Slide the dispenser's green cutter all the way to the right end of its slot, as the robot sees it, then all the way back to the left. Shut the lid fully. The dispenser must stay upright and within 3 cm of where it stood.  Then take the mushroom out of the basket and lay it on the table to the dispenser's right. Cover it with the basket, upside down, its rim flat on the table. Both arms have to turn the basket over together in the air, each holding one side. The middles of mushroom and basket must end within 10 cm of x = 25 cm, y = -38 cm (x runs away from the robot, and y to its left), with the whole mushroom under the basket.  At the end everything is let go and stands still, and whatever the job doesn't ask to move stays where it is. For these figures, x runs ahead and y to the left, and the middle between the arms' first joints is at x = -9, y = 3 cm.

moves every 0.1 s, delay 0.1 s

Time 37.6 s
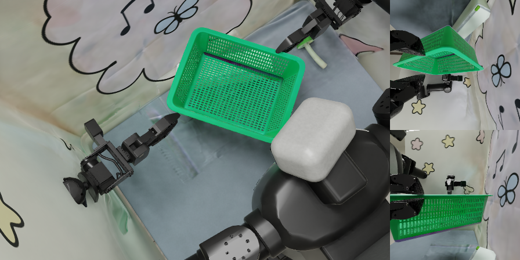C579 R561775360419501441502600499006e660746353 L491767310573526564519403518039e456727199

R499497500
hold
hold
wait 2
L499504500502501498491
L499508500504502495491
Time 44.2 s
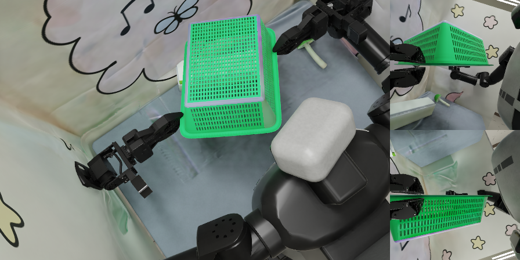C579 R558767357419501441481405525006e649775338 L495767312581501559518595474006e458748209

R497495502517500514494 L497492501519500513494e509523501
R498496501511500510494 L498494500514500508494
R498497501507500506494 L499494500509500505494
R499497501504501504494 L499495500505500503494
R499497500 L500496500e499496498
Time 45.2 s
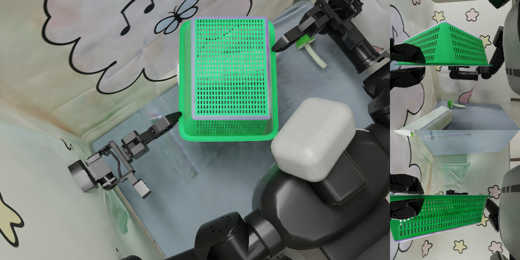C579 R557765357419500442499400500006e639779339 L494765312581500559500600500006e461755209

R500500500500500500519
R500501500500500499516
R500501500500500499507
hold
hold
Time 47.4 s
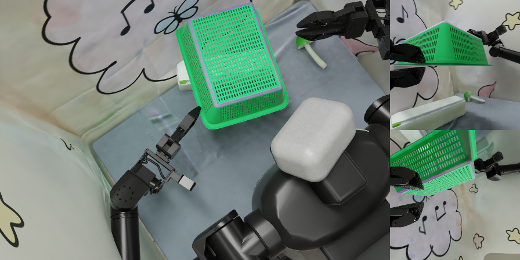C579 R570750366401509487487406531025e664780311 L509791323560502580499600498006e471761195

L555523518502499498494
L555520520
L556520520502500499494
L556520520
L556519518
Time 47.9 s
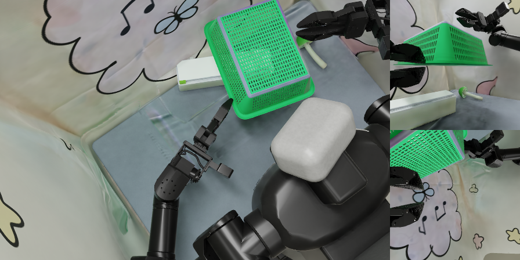C579 R570750365401509487487406531025e664780311 L535805333556502583500600498006e486780200

L557519515
L559518513502502500494
L560518512502504500494
L560517511502505499494
L557517513503504499494
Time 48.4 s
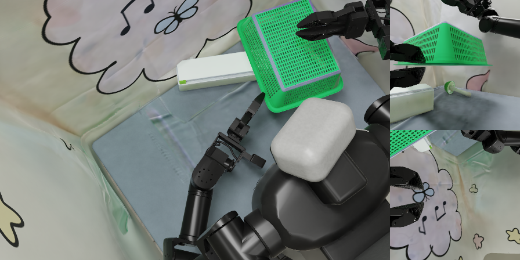C579 R570750365401509487487406531025e664780311 L562818341558502581500600497006e502792210

L556517515503504500494
L550518522503503500494
L544517528503502500494
L532519525502502503494
L523520519502502504494
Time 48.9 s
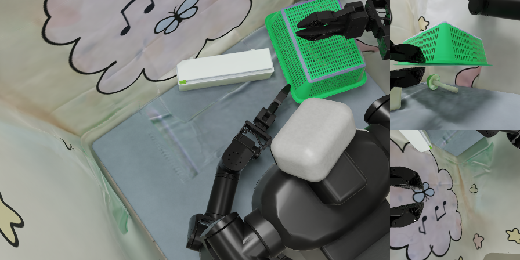C579 R570750366401509487487406531025e664780311 L585830353560502580501600497006e516797226

L511522510502501506494e497498524
L506522502501502507494e491498516
L505520496502503508494
L503517497502502507494
L503511498502502505494
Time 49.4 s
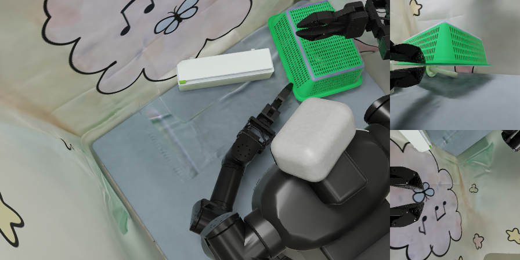C579 R570750366401509487487406531025e664780311 L589843357560510579492599493006e519797235

L503509499503502505494
L502505499503502504494
L503500498503502503494e490498506
L502498498503502502494e489498505
L503498496503503502494
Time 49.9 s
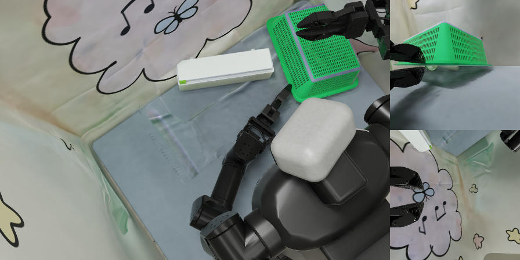C579 R570750366401509487487406531025e664780311 L589848357559514579488599492006e518797237

L502499496503502502494
L502499496503502502494
L502498496503502502494
L501498498
hold
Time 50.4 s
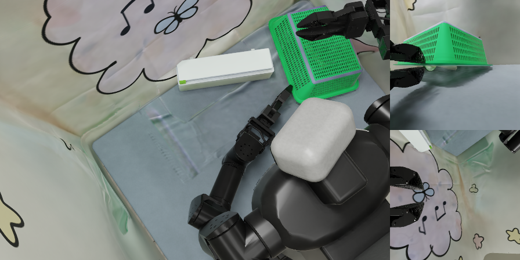C579 R570750366401509487487406531025e664780311 L589848357560513579486599494006e517797238

hold
hold
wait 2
L500500500500500501514
L500502500499500503508
L500506500497500507506
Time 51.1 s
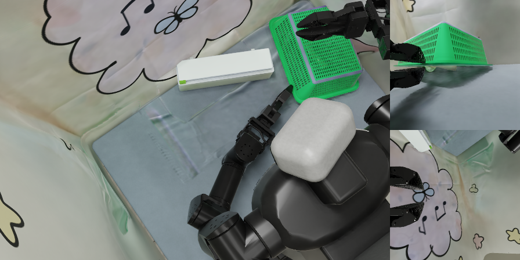C579 R570750366401509487487406531025e664780311 L590848357560513578484599495010e517797238

L500509500497500510500
L501509500497500512500
L501510499496500513500e492498502
L501507500497500511500e491498504
L502508499497501511500
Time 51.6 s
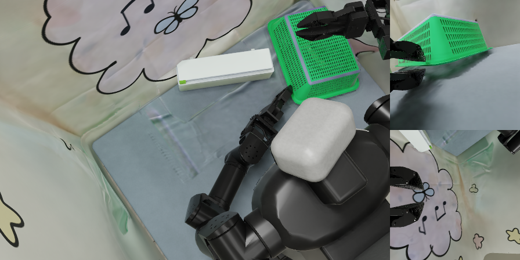C579 R570750366401509487487406531025e664780311 L589852357556529578466593489013e515796238

L501507498497501508500
L499503498498500505500
L496502495499500503500
L495501493
L493503491
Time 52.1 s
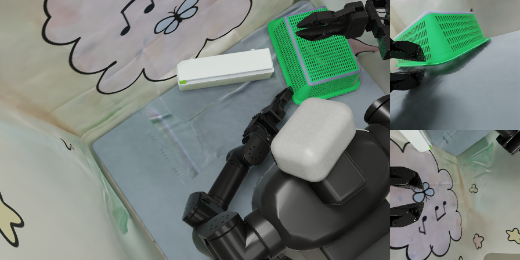C579 R570750366401509487487406531025e664780311 L589853356553537576456589487014e513796238

L493502490
L492501489
L492501489e487498493
L490493488e483496491
L490485486
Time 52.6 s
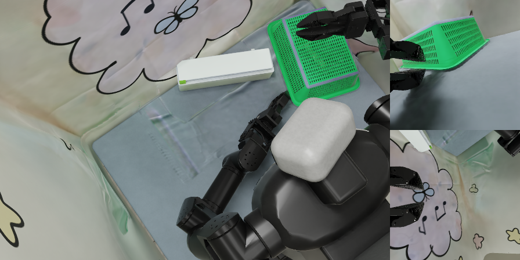C579 R570750366401509487487406531025e664780311 L585852351553537576456589487014e508795233

L489473486
L488466484
L487463485
L487465485
L490475489
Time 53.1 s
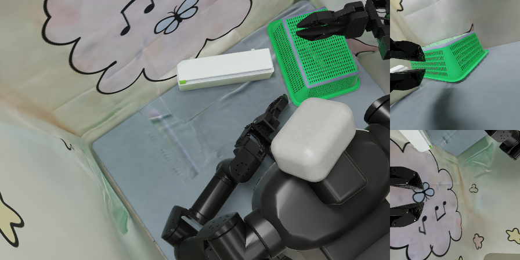C579 R570750366401509487487406531025e664780311 L581838345553538576456589487014e498793226

L494485493
L497495496
L498500499
L498503499
L498503499
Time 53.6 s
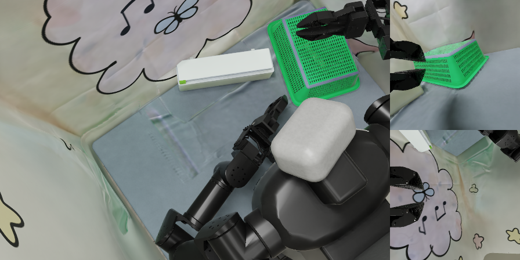C579 R570750366401509487487406531025e664780311 L578830342553537576456589487014e494791222

L498503500
L498502500
L498502500
hold
hold
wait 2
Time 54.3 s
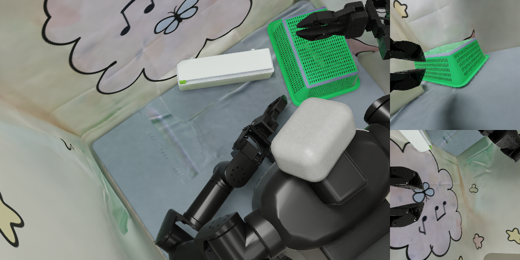C579 R570750366401509487487406531025e664780311 L578831342553538576456589487014e494791222

hold
hold
hold
hold
hold
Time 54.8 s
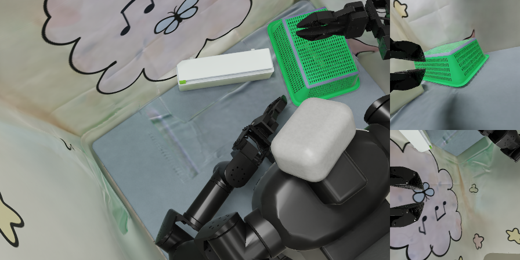C579 R570750366401509487487406531025e664780311 L578831342553538576456589487014e494791222

hold
hold
hold
hold
hold
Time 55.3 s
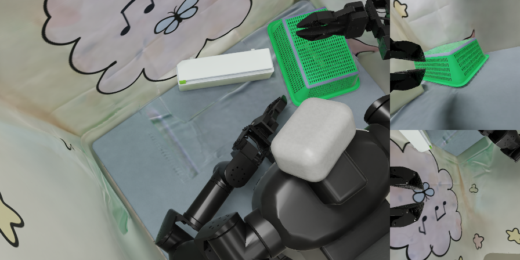C579 R570750366401509487487406531025e664780311 L578831342553538576456589487014e494791222

done
